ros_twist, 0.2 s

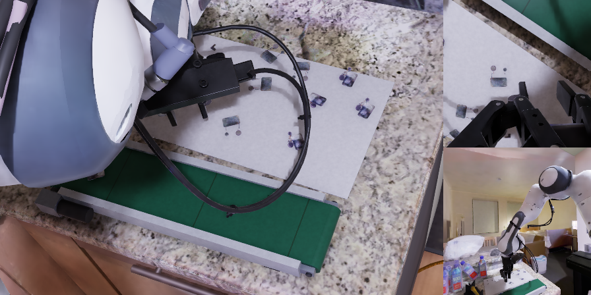R 544 26 71, 1 0 -100, -28 96 0, 39. Camera 9 -204 863, 51 19 -84, 10 -98 -16

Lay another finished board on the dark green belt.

twist: {linear: {x: 0.059, y: -0.096, z: -0.035}, angular: {x: 0.02, y: -0.02, z: -0.02}}
gripper: {position: 0.039}
